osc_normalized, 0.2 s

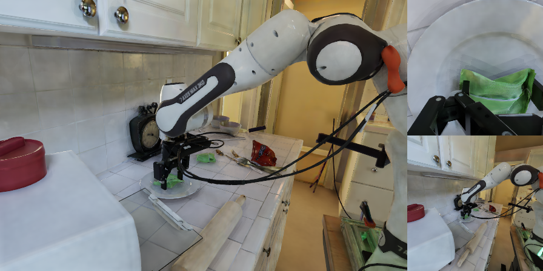R 660 -75 22, 0 -1 -100, 37 93 -1, 70. Camera 325 624 455, 30 -90 -31, -94 -33 6

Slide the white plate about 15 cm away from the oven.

[0.000, -0.001, -0.002, -0.003, 0.008, 0.003, -1.00]
